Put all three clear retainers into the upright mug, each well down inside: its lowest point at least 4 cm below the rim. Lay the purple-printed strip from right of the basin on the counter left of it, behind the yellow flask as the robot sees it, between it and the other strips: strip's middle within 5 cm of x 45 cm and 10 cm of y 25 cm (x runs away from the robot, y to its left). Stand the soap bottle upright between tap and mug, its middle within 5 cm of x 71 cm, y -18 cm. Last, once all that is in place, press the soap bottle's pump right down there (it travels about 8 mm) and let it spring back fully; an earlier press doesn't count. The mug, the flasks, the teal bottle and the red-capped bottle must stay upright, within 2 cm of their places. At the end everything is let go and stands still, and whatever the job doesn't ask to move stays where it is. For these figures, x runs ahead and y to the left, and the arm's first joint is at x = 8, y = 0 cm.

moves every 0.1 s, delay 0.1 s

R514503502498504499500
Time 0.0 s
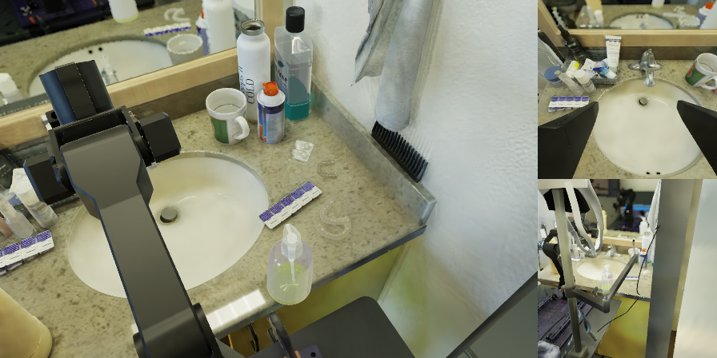C550 R438611362464566566588500548085

R528507504495509498500
R548510507492515497500
R561511509490520496500
R568513510488523496500
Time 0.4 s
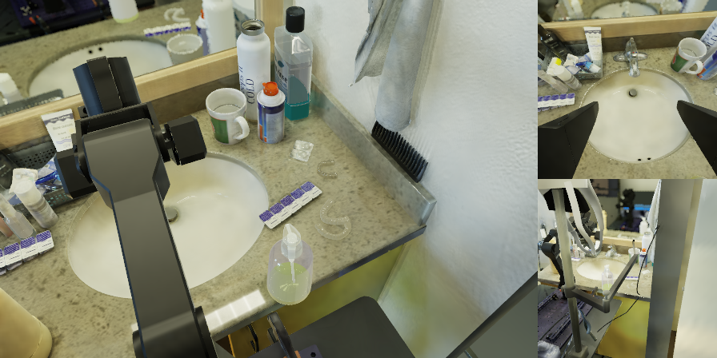C550 R452614364476572565594500535085

R568513510488523497500
R569513510488523498500
R570513510488523499500
R569513509488522500500
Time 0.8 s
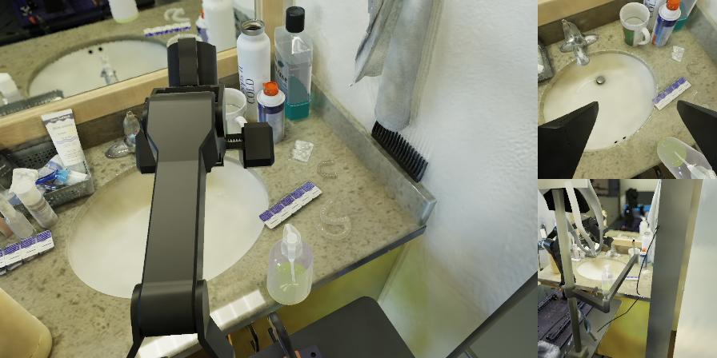C550 R479620368498583556600500503085

R569512509488522501500
R567512509489520502500
R565511509489519503500
R550508507492514503500
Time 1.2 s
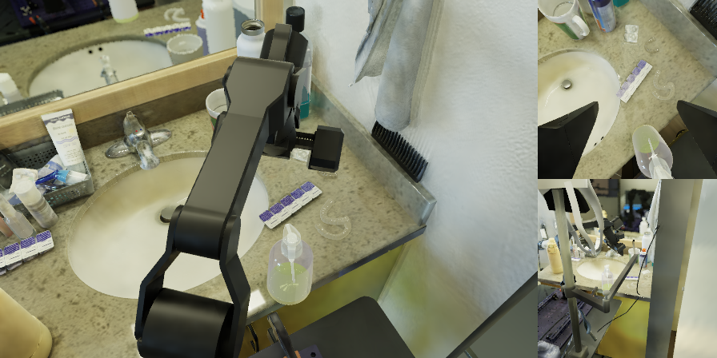C550 R507625372511591540597500474085

R536505504494510502500
R516503502497504501500
R506501501
hold
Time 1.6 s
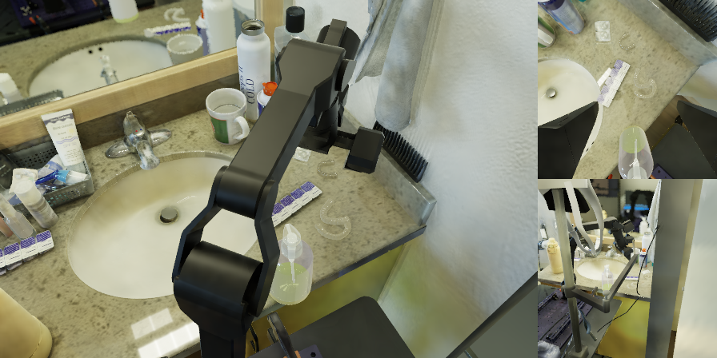C550 R520627373513594531593500463085

hold
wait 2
R502510502499500500493
R504520506498500500492
R507537509496500501482
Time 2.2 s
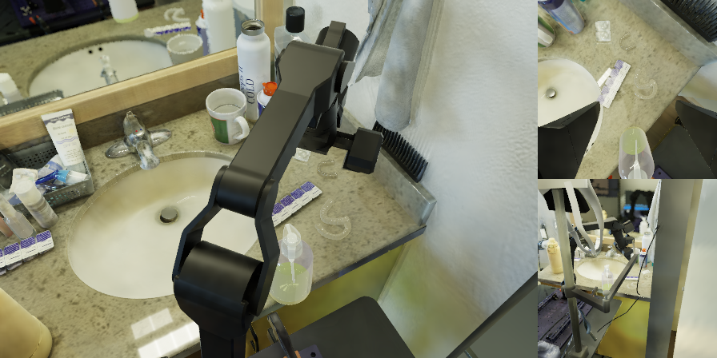C550 R520631374512595530593500463073

R509547512495499502490
R510552513495499502477
R510553514495499502492
R510551514495499502477
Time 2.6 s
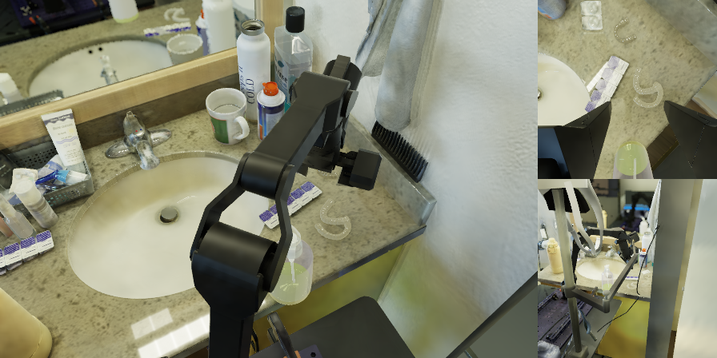C550 R523648378510596525593499464048

R510549514495499502494
R508538510496499501485
R505528507497499501500
R502512503499499501495
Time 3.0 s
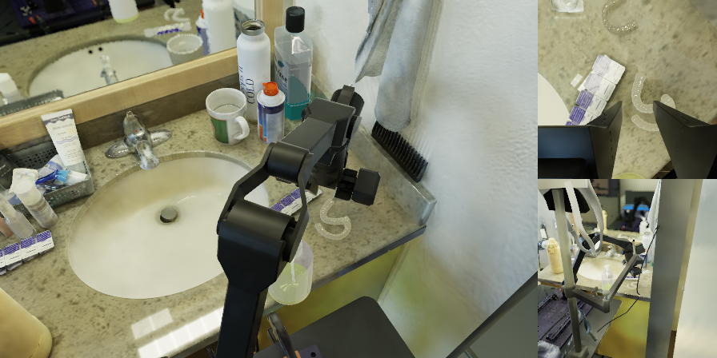C550 R527666382507598519594499465028

R501504501
hold
hold
hold
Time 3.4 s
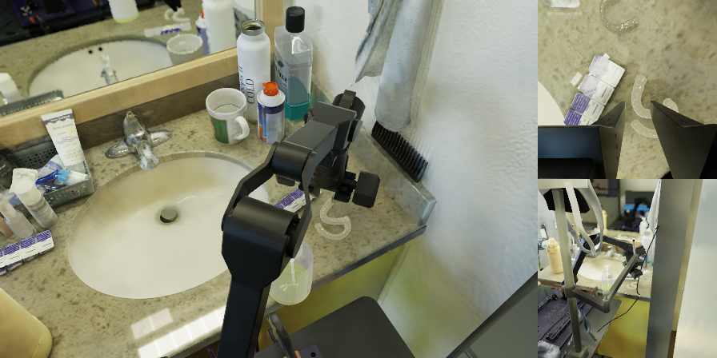C550 R527668383507598518594500466026

hold
R500509501499502500500
R500519500499503500500
R501522499499503500500
R501519499
R501514501
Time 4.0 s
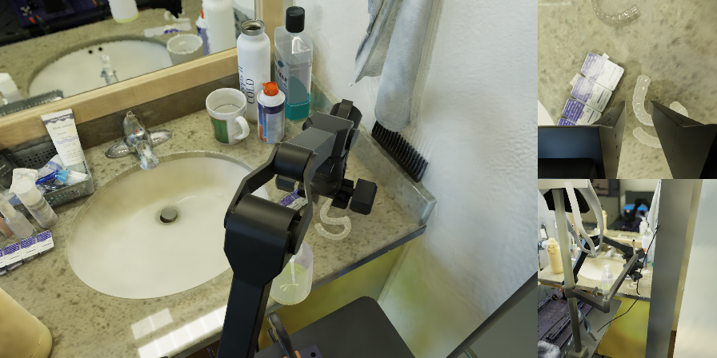C550 R527675383507598517593500463026

R501513501
R500507500500501500494
R500503499500501500494
R500501499499500500488
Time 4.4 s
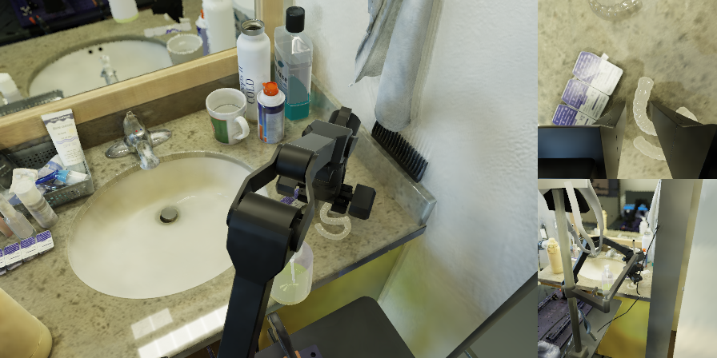C550 R527678383507598518593500463020

R500502499499500500491
R500501499500500501490
R500501499500500500495
R500491499499500500495
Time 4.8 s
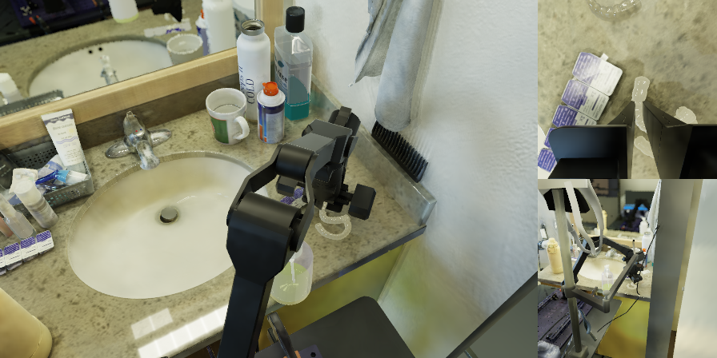C550 R527678383507598518593500462006

R500481498499500500495
R500475499501500500504
R499476498
R499486499
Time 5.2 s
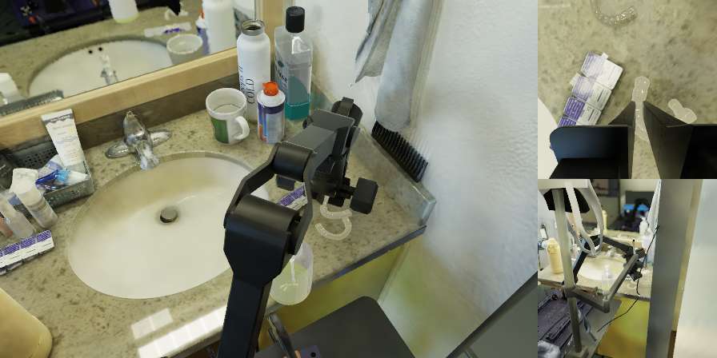C550 R527671383507598517593500462006

R499495499
R500499500
hold
hold
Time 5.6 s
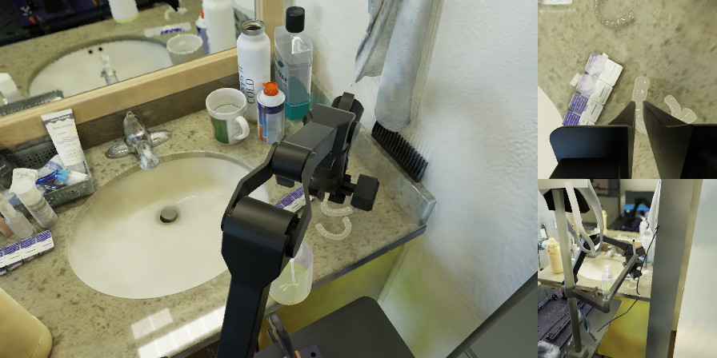C550 R527669382507598517593500462006

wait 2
R491493509503501500500
R483486518506503499500
R471474531510505500500
R464467537513506501500
R460462542515507502500
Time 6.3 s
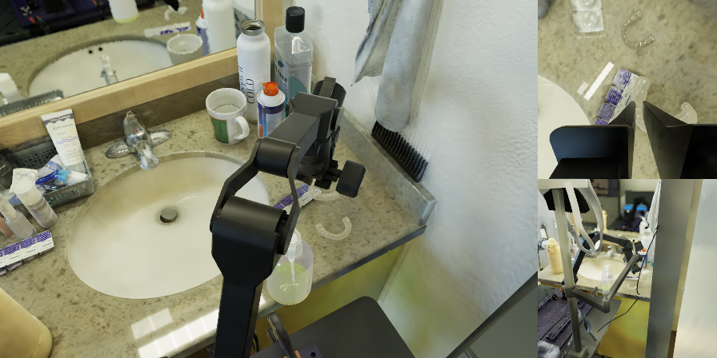C550 R519662391508596526591503459006

R458463543516508503500
R458464544516509506500
R458466544515509507500
R458469545515509509500
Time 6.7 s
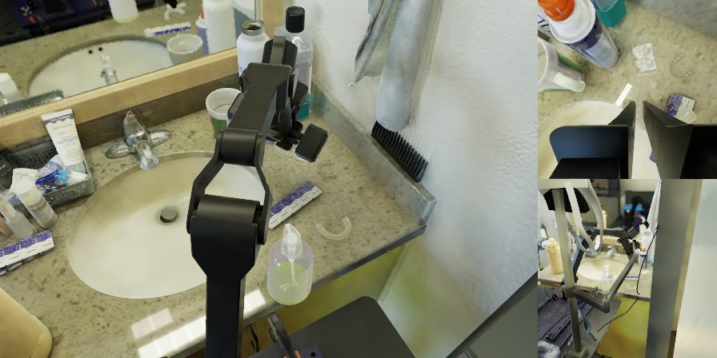C550 R502648409508589545585517451006

R457470547515509511500
R456474548516509513500
R457476549517509514500
R459486547516509516500
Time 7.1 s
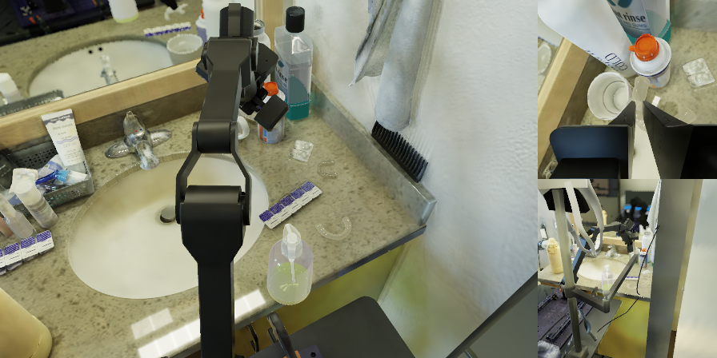C550 R485637428502578562574540447006

R462494545514509517500
R474506533509508515500
R484513522505508512500
R494510511502504506500
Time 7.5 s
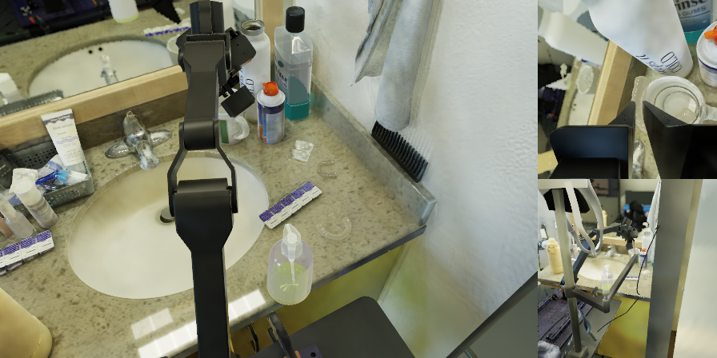C550 R471638444496566575555564446006

R499504504
hold
hold
hold
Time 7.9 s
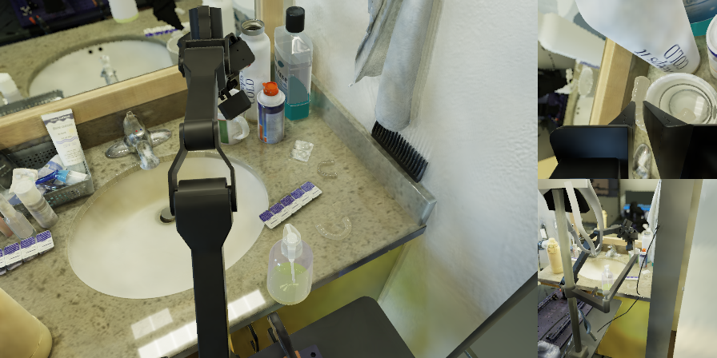C550 R471639445496566575553565446006

hold
R500509500498500500500
R502517500497501500500
R501524500496500500500
R501526500496500500500
R501523500496500500500
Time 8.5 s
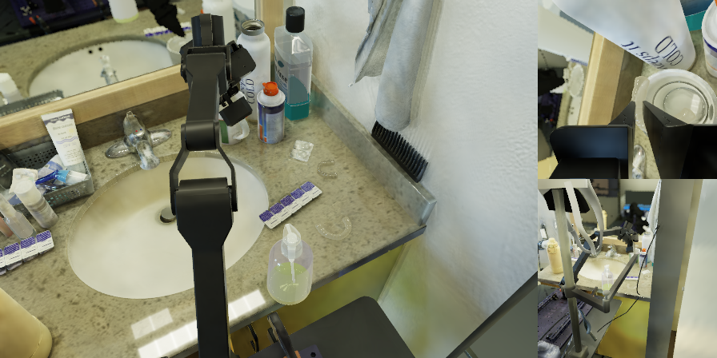C550 R471645445496569573553563443006

R501521501
R501512500498500500514
R501504500499500500511
R500499500500500500508
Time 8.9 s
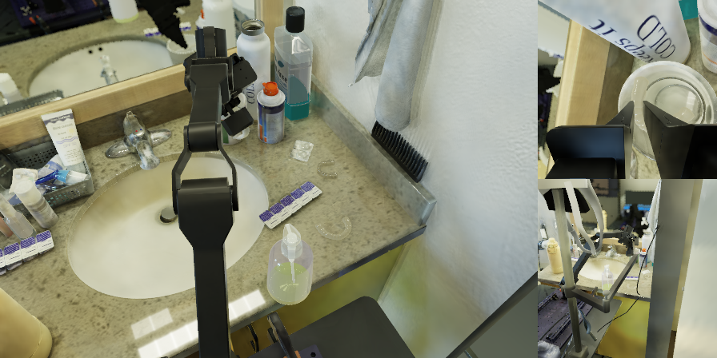C550 R471652445496572570553561441021

hold
hold
hold
hold
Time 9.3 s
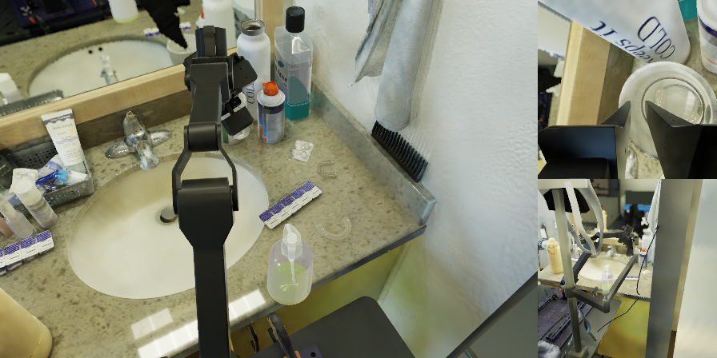C550 R471652445496571570553561441015

hold
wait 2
R501490498
R501479496
R504478491500498497500
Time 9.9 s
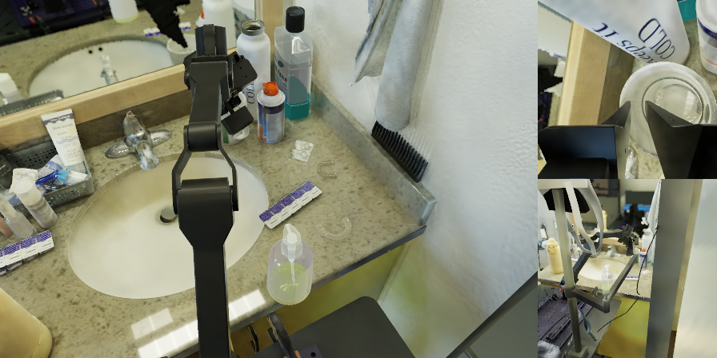C550 R472650445496571570553561441015

R509482486499496495500
R523494473496490488500
R534500462494485483500
R543508455492481481506
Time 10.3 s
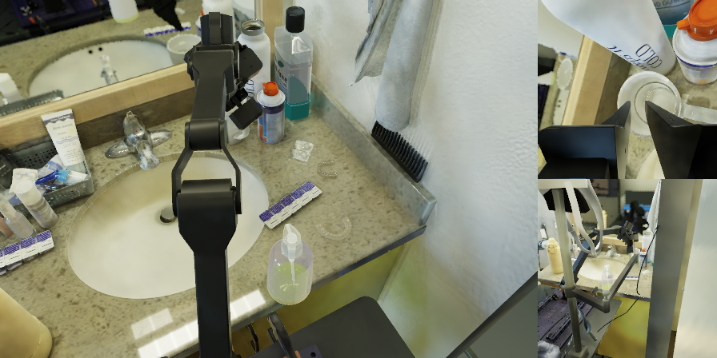C550 R478643437497574567565553445015

R545512453490480481506
R546517453489480482506
R546521454488481484500
R545523454489481486505
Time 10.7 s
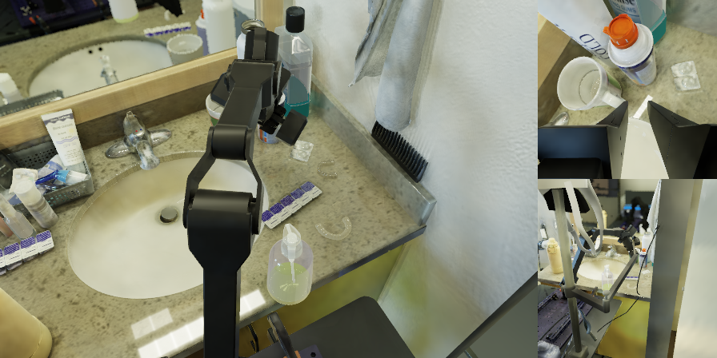C550 R496648418499583556588528461021

R544523454491481487500
R544524453492481488505
R543525453493482490500
R543523453493483491505
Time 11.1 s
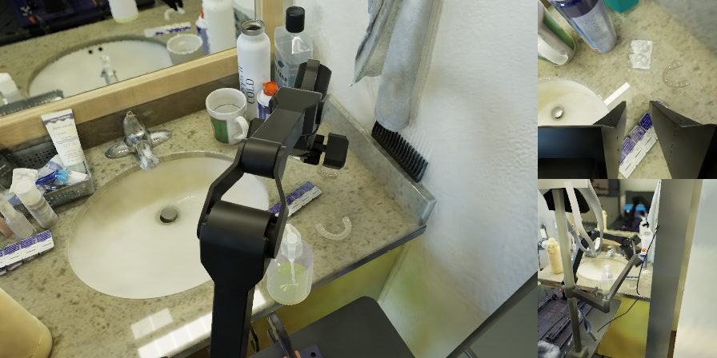C550 R513656399499589545598509484025

R544522453493483492500
R543520455494484494500
R541520456494485496500
R531515467496489498500
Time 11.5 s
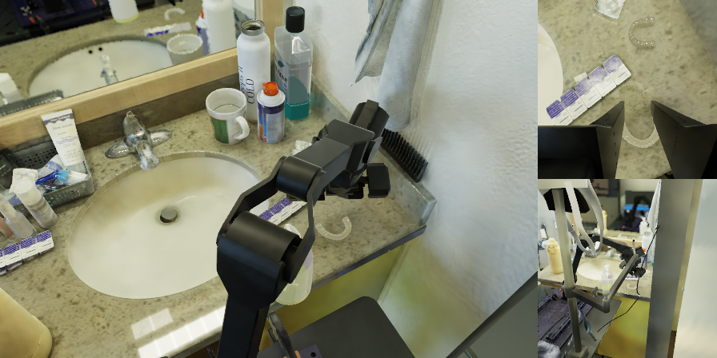C550 R531665381497593537600500507028

R522512476497492498500
R510506489499496499500
R503502495
hold
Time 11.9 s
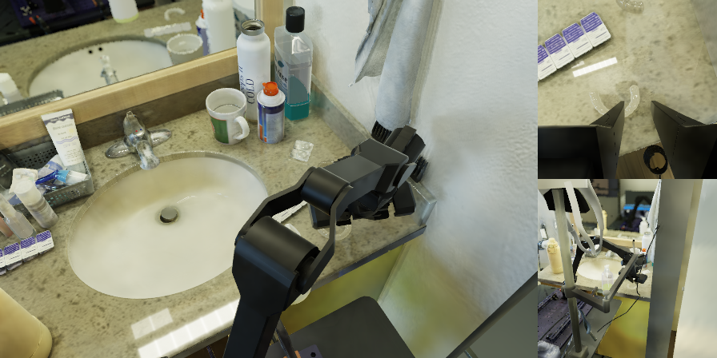C550 R538668372496594534599498516028

hold
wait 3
R499510502500500501505
R499520503499500501505
R500521502
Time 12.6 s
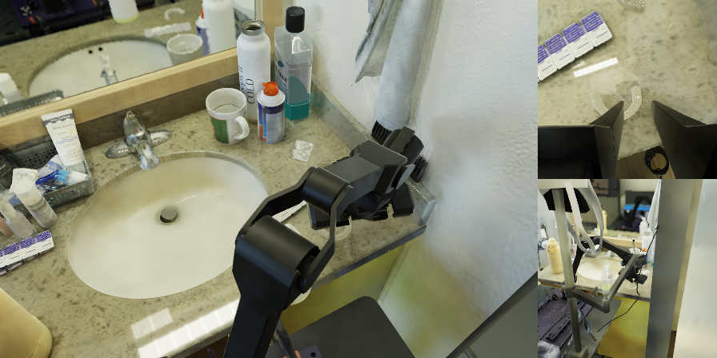C550 R538672373495594534599500516032

R500517502
R500514502
R500513502
R500506502500500500494
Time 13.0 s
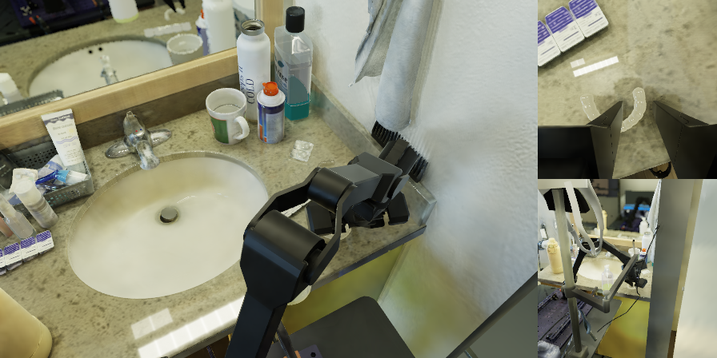C550 R538677373495594534599500516032

R499502500500500500494
R499502500500500500488
R501502500500500500488
R500503499499500500488
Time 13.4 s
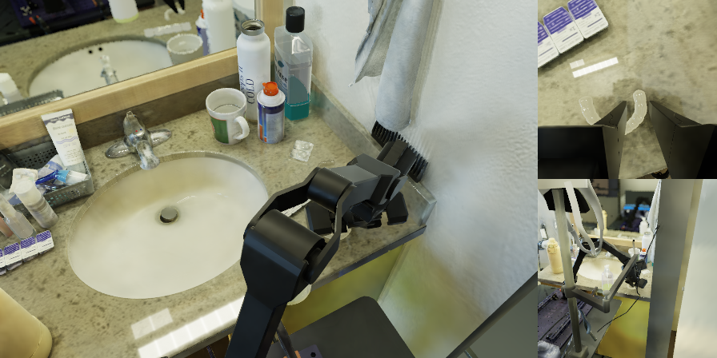C550 R537678374495594535599500517017

R501497500500500499494
R500488499500500499494
R499480497499500500495
R500475497500500500495
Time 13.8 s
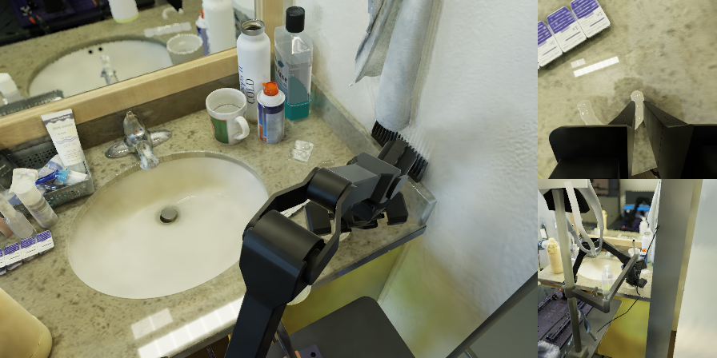C550 R537674373495594534599500516006

R501477495500500500495
R502487496500500500495
R501495499500500500504
hold
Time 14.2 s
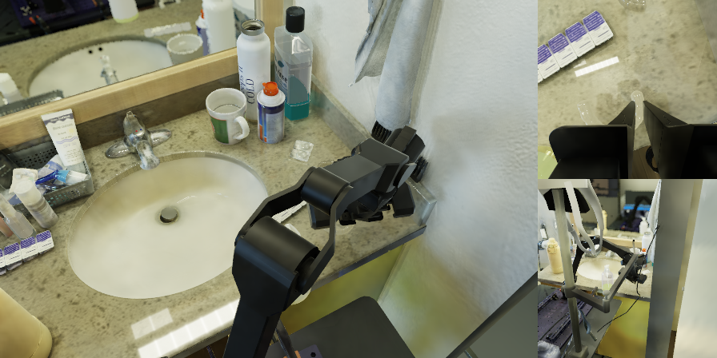C550 R538668372495594534599500516006

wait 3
R492495510502494496500
R485490518503489494500
R472481532506481490500
R466475541508476486500
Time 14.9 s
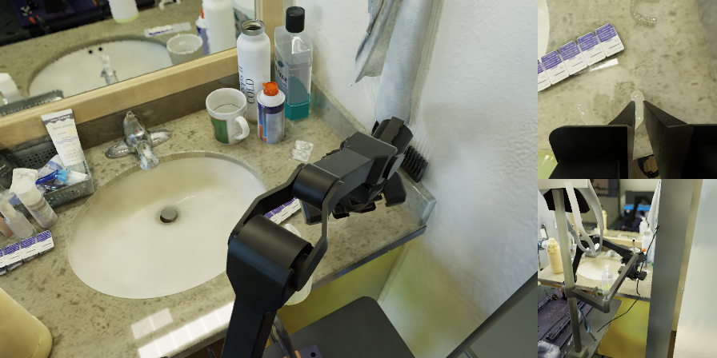C550 R533666377496593536596494526006

R460472547510473484500
R459471549510473484500
R459470549511475484500
R458471549511476484500
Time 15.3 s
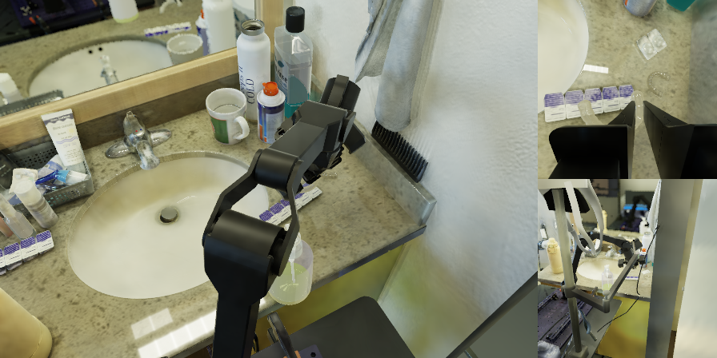C550 R518655395499588547577471556006

R459471548512477485500
R459469548512478485500
R460468548512480485500
R460467548513481486500
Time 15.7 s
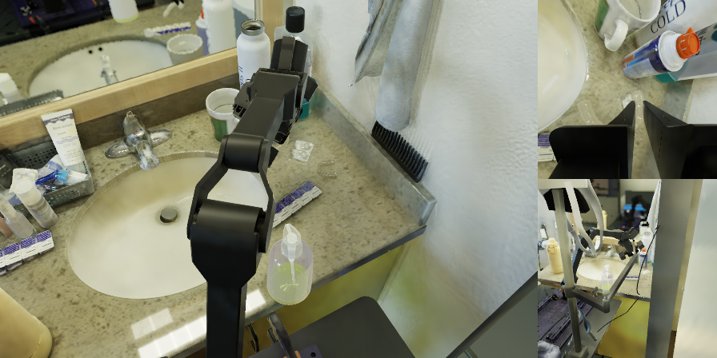C550 R499643418499578562544445571006

R458470548514482486500
R458474549514483485500
R458484547513484484500
R458491545511485484500
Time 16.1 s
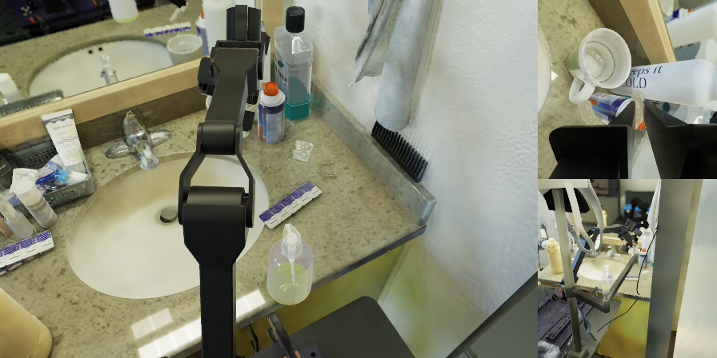C550 R482633437496566575513426566006

R470504532506490488500
R482513520502494492500
R494524509498497497500
R498528503495499499500
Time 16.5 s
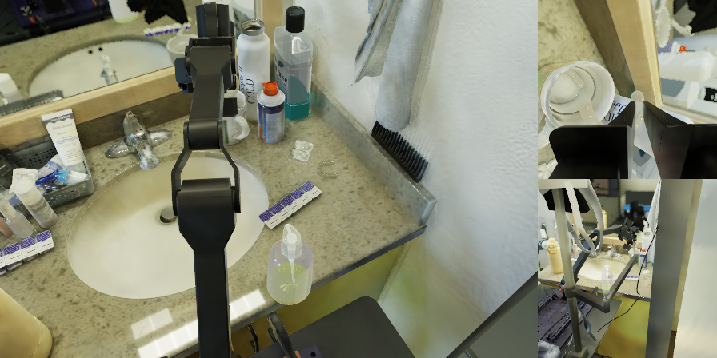C550 R473637446496563578497422563006

R500529501494500499500
R499530501494500499500
R500527501494500500500
R501526500494500500500
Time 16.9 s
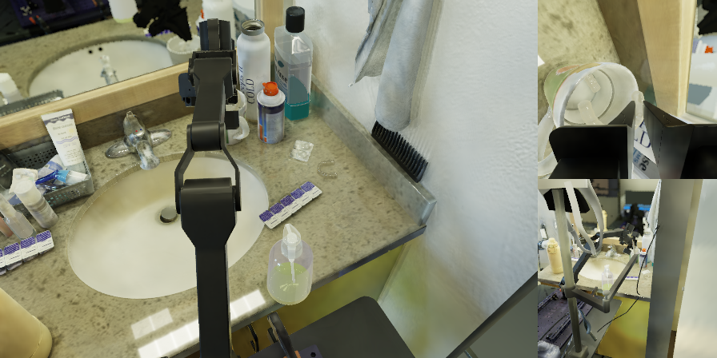C550 R473649447496569572496428569006

R500514500497500500514
R500503501500500500511
R500499500500500500507
hold
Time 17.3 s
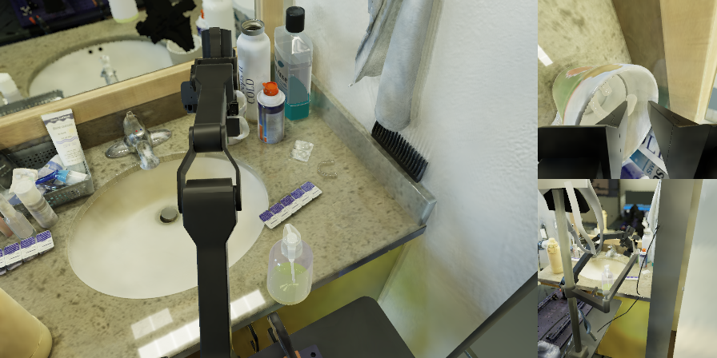C550 R473654447496572570496430572018

hold
hold
hold
hold
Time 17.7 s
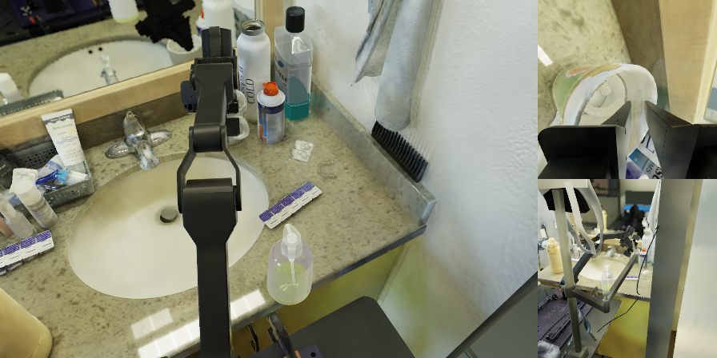C550 R473654447496572569496430572014

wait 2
R500489498501500500500
R501478497502500500500
R503478493501504502500
R506483490500508504500
R510490483497517508500
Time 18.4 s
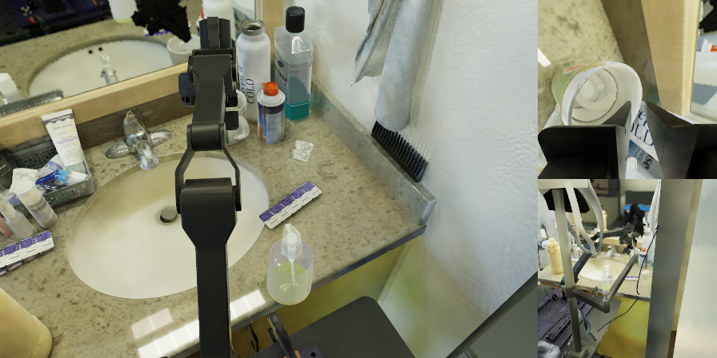C550 R474647445497571571499429571014

R515491478496524511500
R517490476497528513500
R518491477498529513500
R519493479500530514500
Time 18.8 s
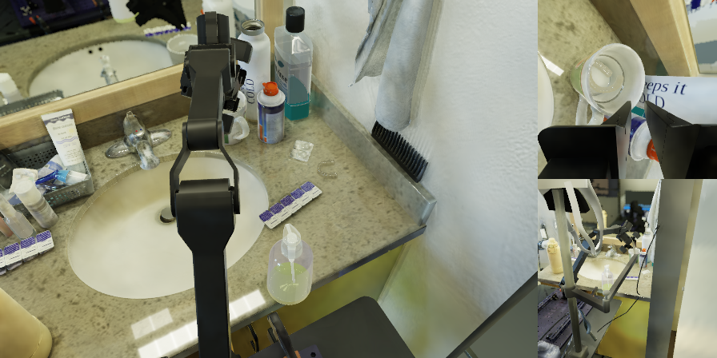C550 R480643437510574566532435569014

R520494481502530514500
R521496483504529514505
R522496485506529514505
R522497486507529515500
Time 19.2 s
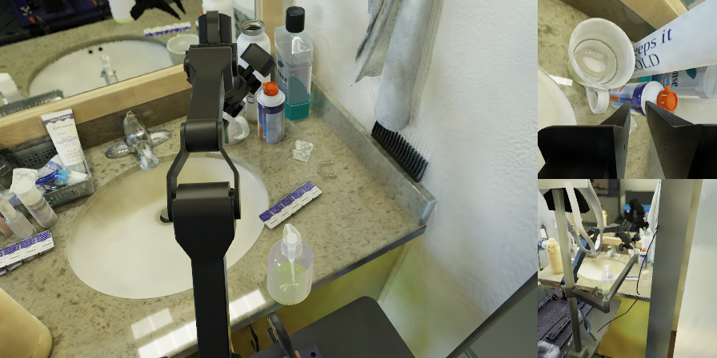C550 R488641429523575562568442546017

R523499487509529516500
R523500489510528516500
R524502490510527516500
R526506490510526517500
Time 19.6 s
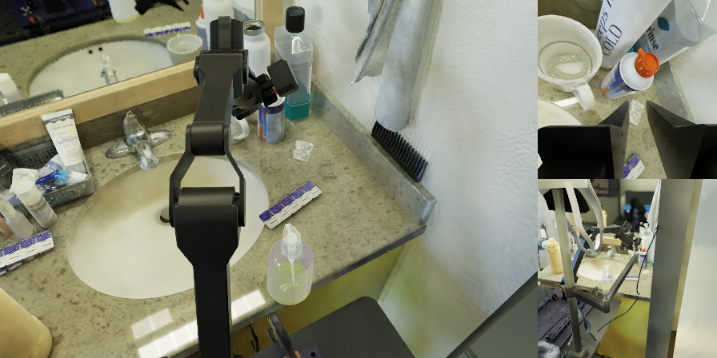C550 R497641425532574560589456507018

R528509489511526518500
R530516489510526518500
R530520489509526518500
R532528488507527517505
